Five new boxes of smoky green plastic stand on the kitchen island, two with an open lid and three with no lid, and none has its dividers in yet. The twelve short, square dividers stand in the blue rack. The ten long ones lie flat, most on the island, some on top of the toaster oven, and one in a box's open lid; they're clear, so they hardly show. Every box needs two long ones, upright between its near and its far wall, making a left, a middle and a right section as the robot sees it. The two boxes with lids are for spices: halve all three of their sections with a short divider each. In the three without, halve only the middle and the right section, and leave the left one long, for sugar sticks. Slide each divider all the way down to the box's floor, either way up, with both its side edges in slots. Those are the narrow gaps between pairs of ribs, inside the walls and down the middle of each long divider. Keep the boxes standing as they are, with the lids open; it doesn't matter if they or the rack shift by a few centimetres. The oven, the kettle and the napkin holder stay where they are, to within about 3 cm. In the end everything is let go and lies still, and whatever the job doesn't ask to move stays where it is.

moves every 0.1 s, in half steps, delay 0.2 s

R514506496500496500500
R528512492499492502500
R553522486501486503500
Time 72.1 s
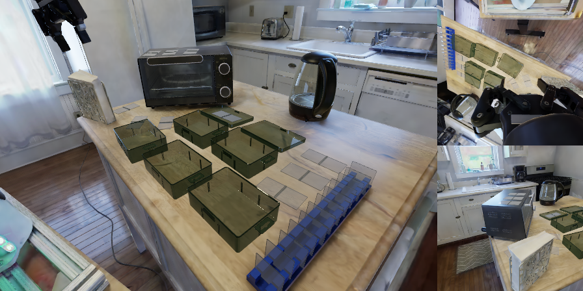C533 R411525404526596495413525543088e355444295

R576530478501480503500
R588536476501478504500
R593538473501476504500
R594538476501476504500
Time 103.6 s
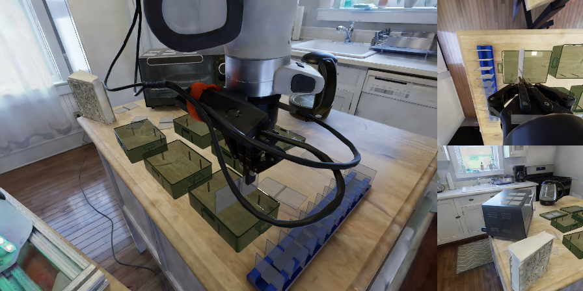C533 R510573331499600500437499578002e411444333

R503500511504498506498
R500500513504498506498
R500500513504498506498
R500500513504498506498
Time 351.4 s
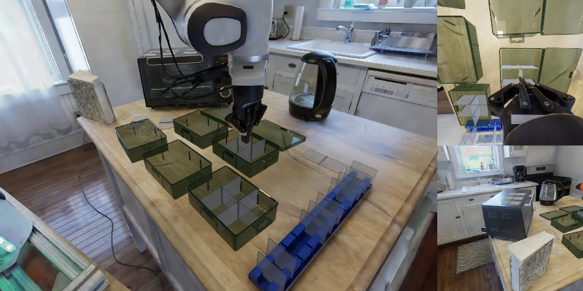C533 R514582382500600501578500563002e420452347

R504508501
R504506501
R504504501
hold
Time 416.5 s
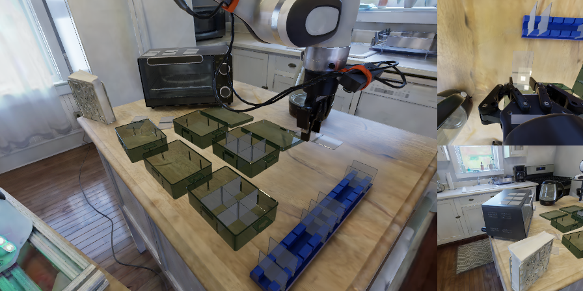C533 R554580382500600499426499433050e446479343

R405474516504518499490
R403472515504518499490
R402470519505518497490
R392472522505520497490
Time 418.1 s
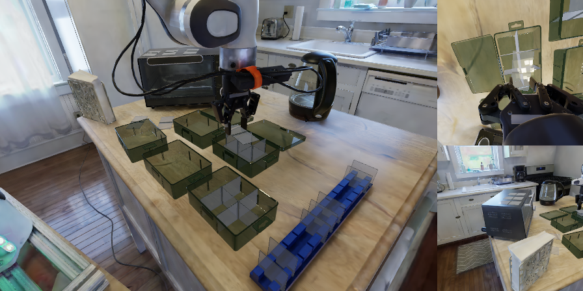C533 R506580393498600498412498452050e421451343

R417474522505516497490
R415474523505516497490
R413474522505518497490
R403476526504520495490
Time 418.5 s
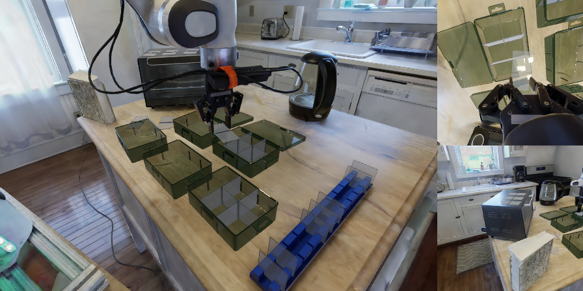C533 R495580396498600498410498457050e414447343

R422476521504516495490
R417476522504516495490
R415474521506518496490
R404476524505520497490
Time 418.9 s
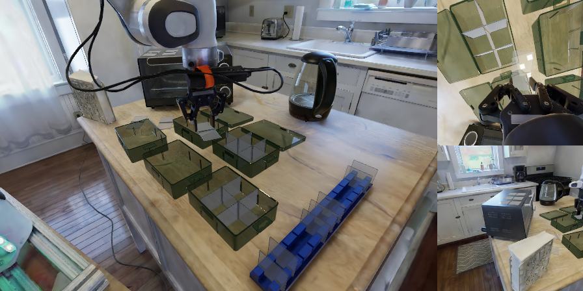C533 R483580399499600498407498462050e409445342

R422476519505516497490
R420476520504516495490
R417476522504518495490
R406478524504518495490
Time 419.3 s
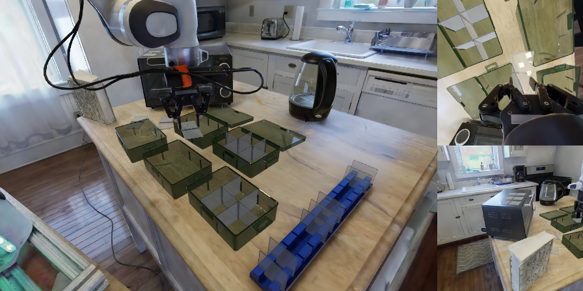C533 R472580402498600498405498468050e403442342

R424478520506516496490
R422478519506516496490
R419478518506518496490
R409478521503518497490
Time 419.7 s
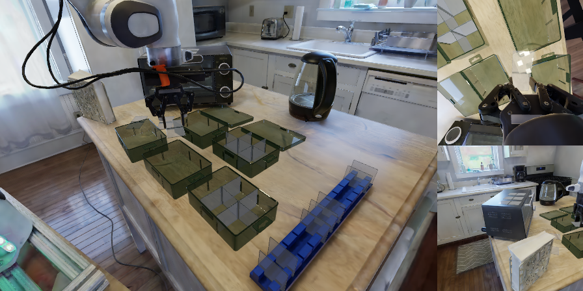C533 R460580405499600499404498473050e397440341

R425478518503516497490
R422478519504516495490
R420478520504518495490
R409480521504520495490
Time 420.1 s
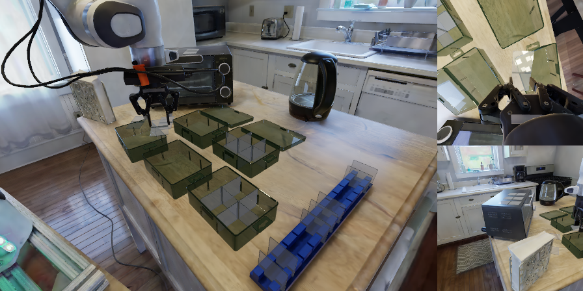C533 R449580408498600498402498478050e392439340

R427480517506516496490
R425482518506516496490
R423484517504518495490
R416486519504518495490
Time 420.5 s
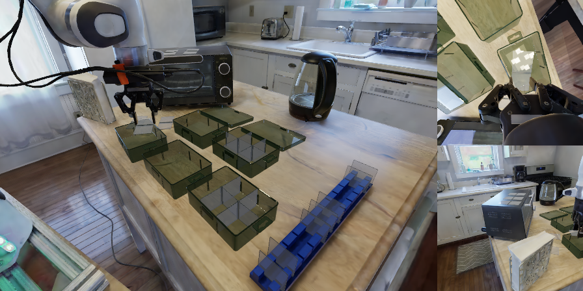C533 R437580411498600499401498484050e388438339

R431486518504516495490
R438488516504514495490
R448490513506514496490
R455492511505514497490
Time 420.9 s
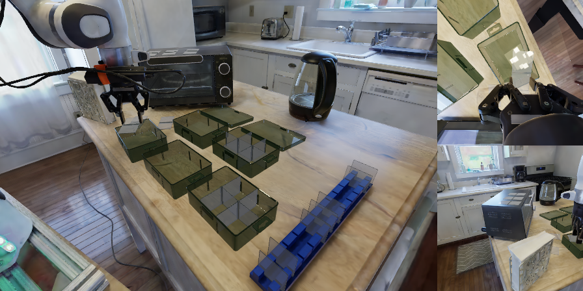C533 R426581414499600498401499489050e384438338

R459494510505512497490
R465492510503512497490
R470492509504510495490
R474490508504510495490
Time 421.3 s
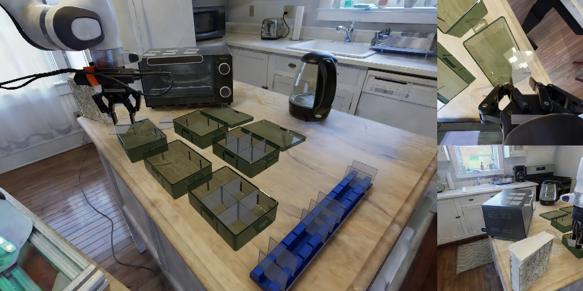C533 R420582415498600498400498493050e383437338

R481490507504508495490
R488494505503508497490
R494498504503506497490
R497500503503506497490
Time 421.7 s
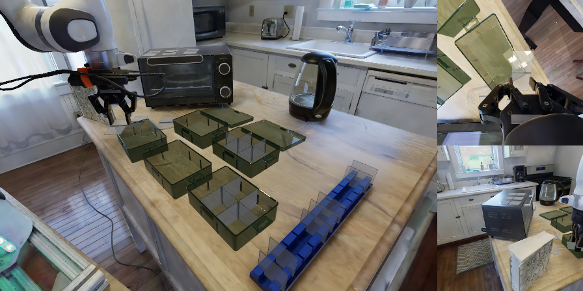C533 R417582416499600498400499494050e382437339

R496502505503506497490
R496502505503506497490
R498500508503504497490
R498498508503504497490
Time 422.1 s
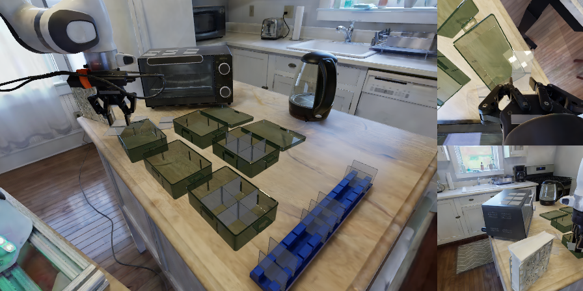C533 R417583415499600499400499495050e382437339

R498496508503504497490
R498496508
R498496508
R499496504
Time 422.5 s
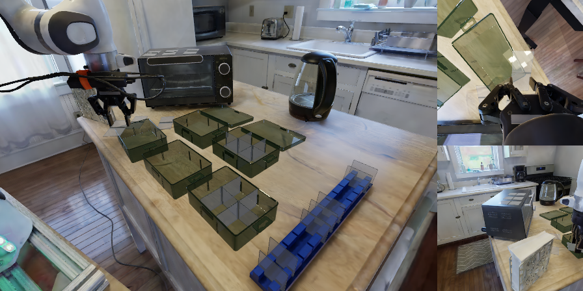C533 R417583415499600499400499495050e382438339

hold
R503496499
R505496497
R505496497
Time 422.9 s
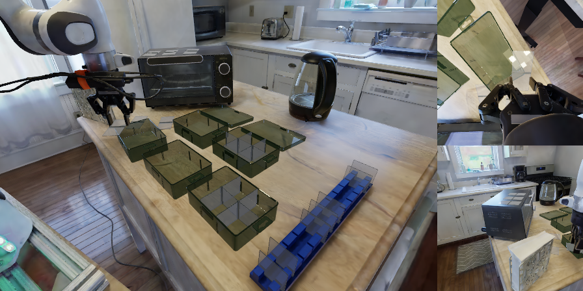C533 R416583416500600500400500497050e382438339

R503496497
R503496497
R501496498
R501496498
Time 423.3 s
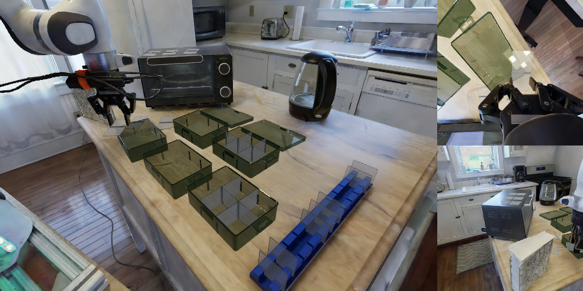C533 R416583416500600500400500497050e382438339

hold
hold
hold
hold
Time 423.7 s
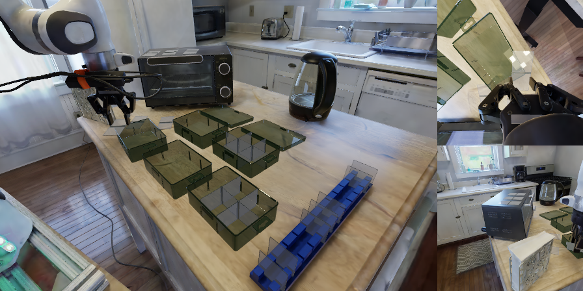C533 R417583416500600501400500497050e381437338

hold
hold
R500502500500500500516
R500502500500500500516
R500502500500500500516
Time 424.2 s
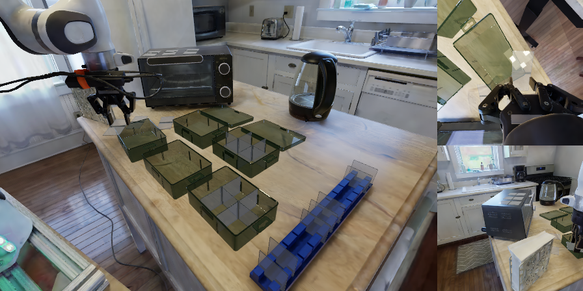C533 R417583416500600501400500497050e381437338

R500500500500500500507
hold
hold
hold
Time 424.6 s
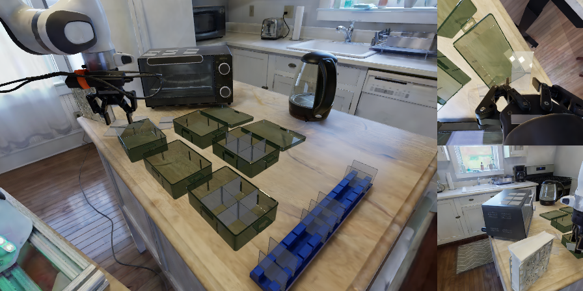C533 R417583416501600500400501497066e381437338

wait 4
R499498502499502496500
R499496504499504491500
R498494508500504485500
R497492510501506484500
R496490507502504480500
R495488503503504478500
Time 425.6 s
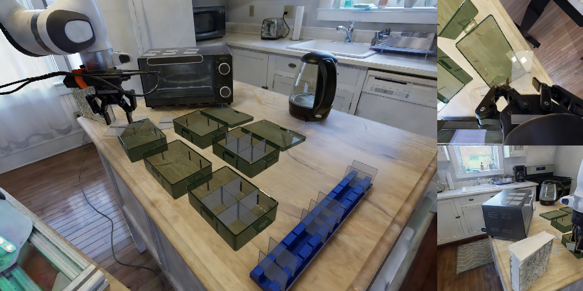C533 R416582417506600499400506498066e381437338

R494488500502502475500
R494486498502502473500
R492486498503502472505
R490488497503500472505
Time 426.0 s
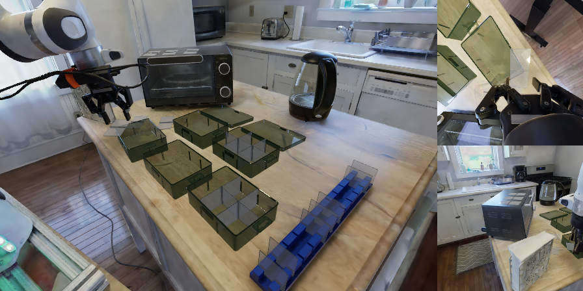C533 R415581417518598499402518499066e378437337

R488490498502500473500
R489490496502502473500
R492492498500502473500
R495494496498502472500
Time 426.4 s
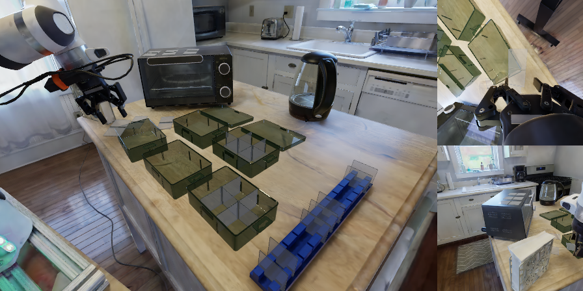C533 R413580418532595501405532499071e374437336

R497494497498502472495
R496494499498502472495
R497496503501502471493
R498498506501502471500
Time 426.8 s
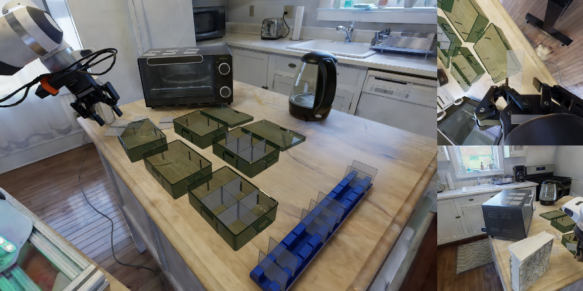C533 R411580416545589501411545499066e372437336

R497500510500502473492
R494504513500502475500
R495508515499504477493
R494514517499504479500
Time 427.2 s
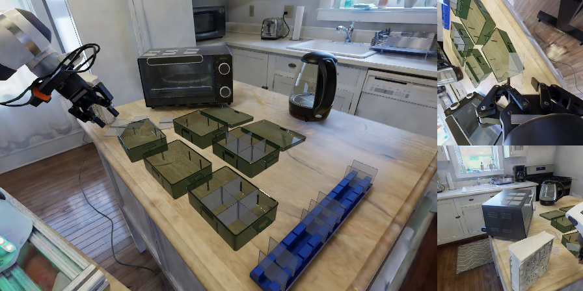C533 R411579415560580502420560499058e372437338

R493516517499504479492
R490520518498502480500
R493522517499502479489
R497526516497502476492
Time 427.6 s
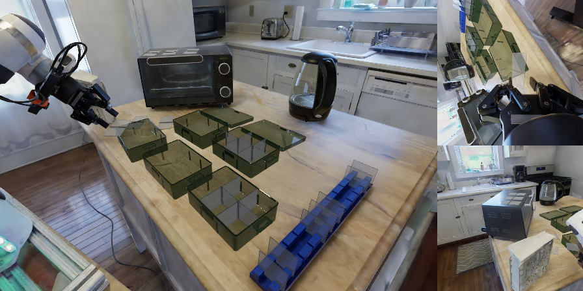C533 R412579415571570502430571500050e376439343

R501526515497502482489
R502530513497504491494
R505528512
R510524509
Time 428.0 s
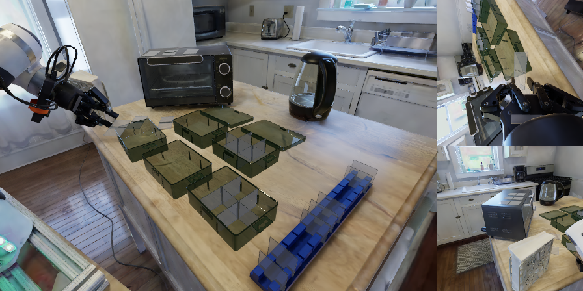C533 R413580416579561502439579500035e383441350

R512522508
R508518507
R504514506
R500512506
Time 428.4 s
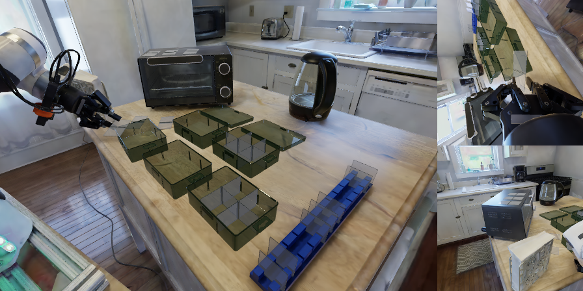C533 R415582416580561502439580501036e387442353

R498512506
R498512506
R498512506
R498512506
R497510503
R497506501
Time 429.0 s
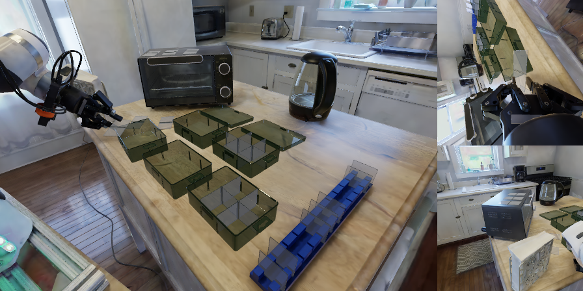C533 R416583417579561501439579501036e388443354

hold
hold
R502496501
R502494501
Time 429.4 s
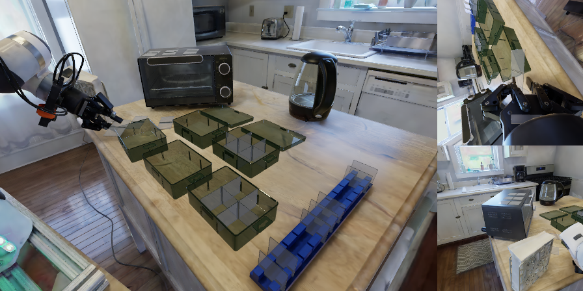C533 R415584417579562500438579500036e390444356

R502496501
R502496501
R502496501
R502496501
R503496499
R503496499
R500494500500498500469
R500494500500498500469
R498486499500498500468
R499476497500500500477
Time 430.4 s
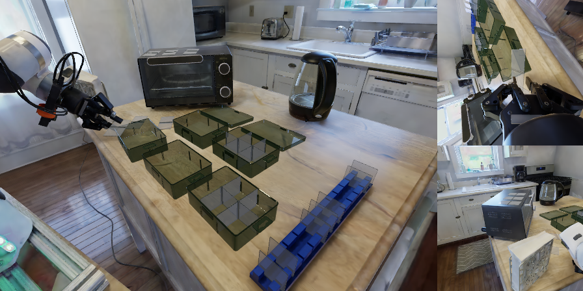C533 R415584417579561500439579500023e389444355

R497472497502500501485
R493478489501502504490
R491490482499502510500
R498486480498502508500
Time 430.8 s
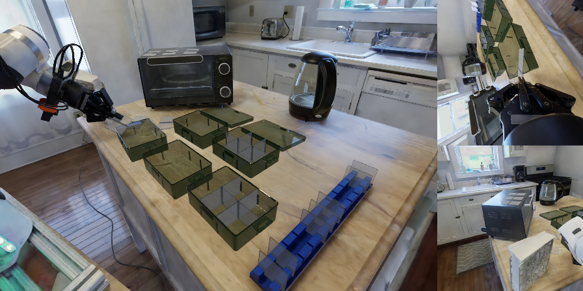C533 R417578419581559502441581500002e386442352

R506480481498504508500
R508474482499504508498
R529472482501512515498
R550468481503518524498
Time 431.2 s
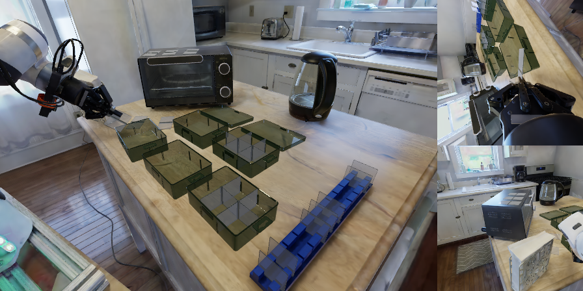C533 R418576419580560500440580499002e382440348

R575474482505526531498
R590480483506530533498
R574490486507526530498
R570496491509526532498
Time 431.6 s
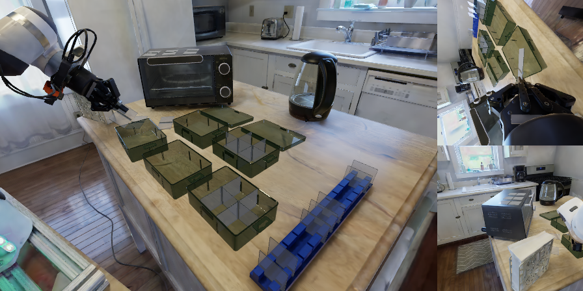C533 R428571418572569493431572507002e379438343

R569502495510526535498
R559502498509524530498
R567502501511524531498
R571504502512528533498
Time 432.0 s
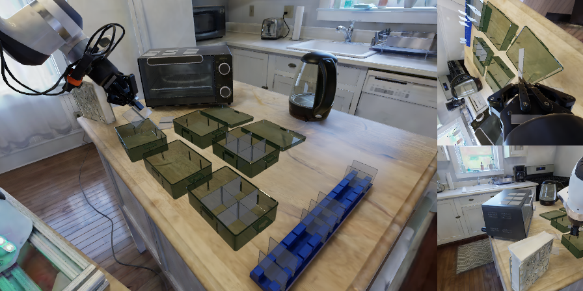C533 R440570416560579487423562518002e380438340

R558508504513524531498
R565510506515526532498
R570514510516528535498
R560516511515524532498
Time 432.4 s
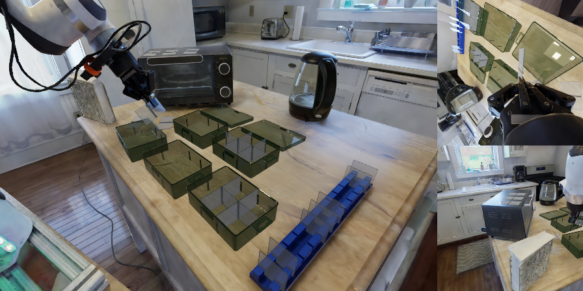C533 R451567415548586484419551531002e384438339

R567518513517526533498
R574518513519528533498
R563518514518524529498
R571518514520526530498
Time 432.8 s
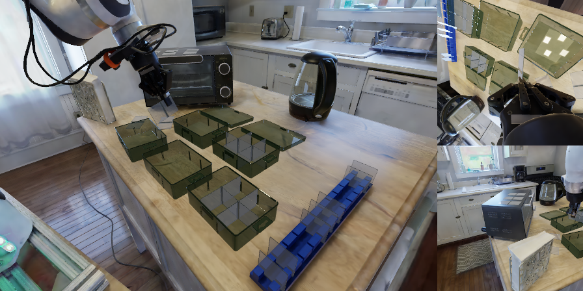C533 R461567414534593485418537544002e390439340

R575518516524528531498
R566518517521524528498
R570520516521524526498
R566522517521524526498
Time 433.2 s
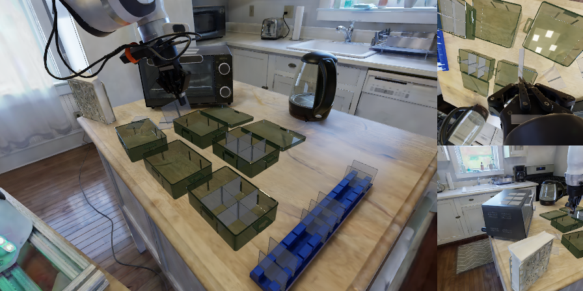C533 R473567414521597490421523557002e398440341

R562522516521524526498
R550520514517520520498
R542522513515516518498
R531522514512514516498
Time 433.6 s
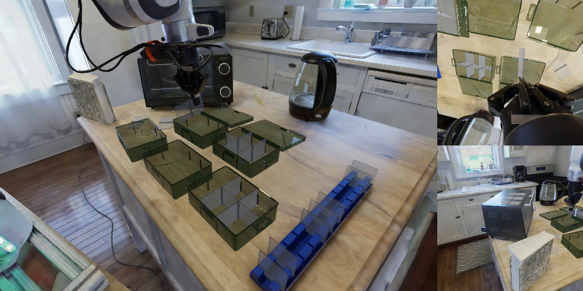C533 R482568414512599497425511566002e405443341

R525522512512514514498
R524520512510512514498
R520518509510512514498
R520518509509510511498
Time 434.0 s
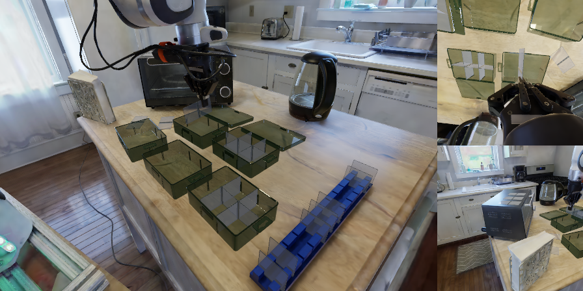C533 R487569415507600501429504570002e410445341

R518518508509510511498
R518518508509510511498
R515516507507508511498
R510514507506508508498
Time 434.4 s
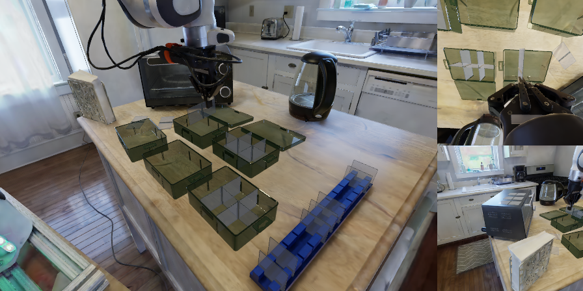C533 R490570415505600504431501572002e413446341

R504512508506506508498
R500510506504506508498
R498510506504504508498
R498510506504504508498
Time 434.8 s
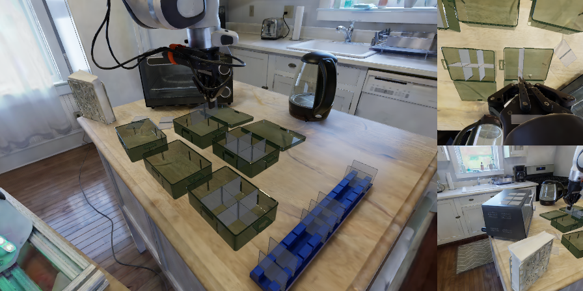C533 R491570415504600505431499573002e414447341

R499510504502504507498
R499508502
R499504502
R497500503
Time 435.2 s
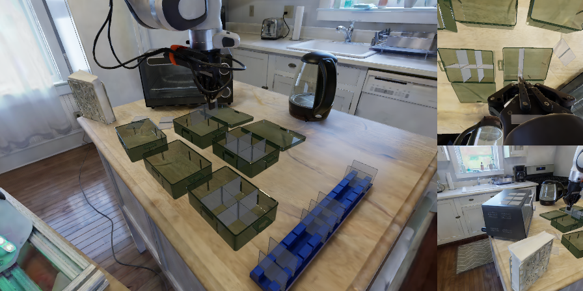C533 R491572416502600506433497574002e415447341

R497498503
R497496501
hold
hold
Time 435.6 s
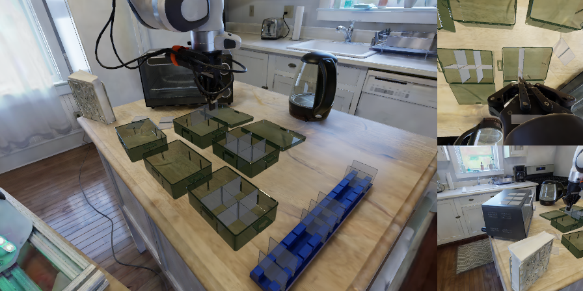C533 R491572416501600506433496574002e416448341

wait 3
R499502502
R501508504501502498498
R501508504
R501508504
R501506504
R501506504
R501506504
R503504505
R503504505
hold
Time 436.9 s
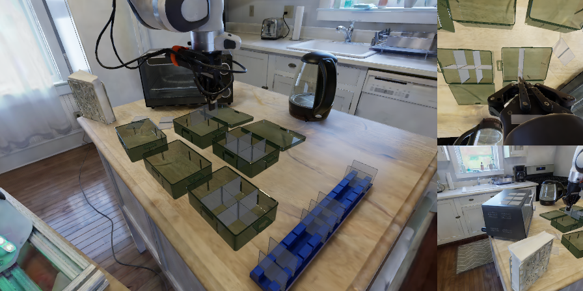C533 R491573417500600506433495574002e417448341

hold
R503500497
R502500494
R502500494
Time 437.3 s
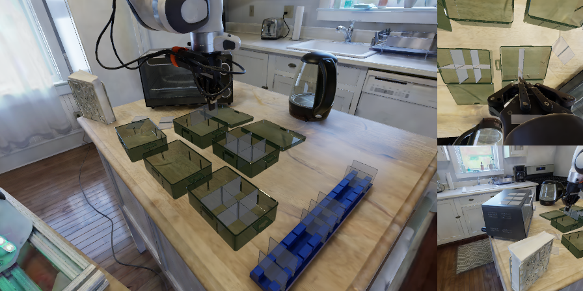C533 R491573418501600507434495575002e417448341

R502500494
R502500494
hold
hold
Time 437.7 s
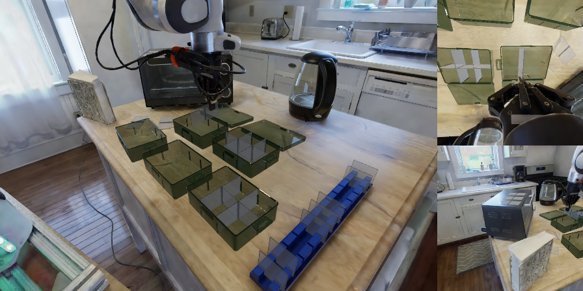C533 R491573417501600507434496575002e417448341

hold
hold
R498502499
R498504499
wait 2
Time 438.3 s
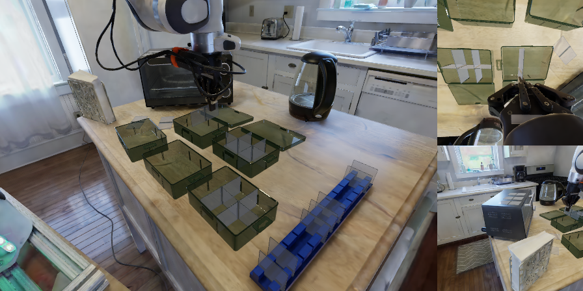C533 R491573417501600506434496575002e417448341

hold
hold
R500502500
R500504500
R500504500
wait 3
R502504501
R502508501
R502510501
R499512502
R499512502
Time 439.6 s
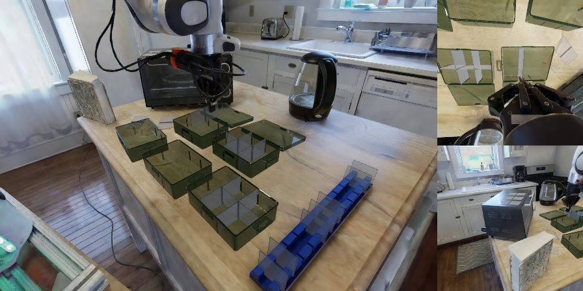C533 R491574417502600506434496575002e417449342

R499512502
R500512500
R500512500
R500510500
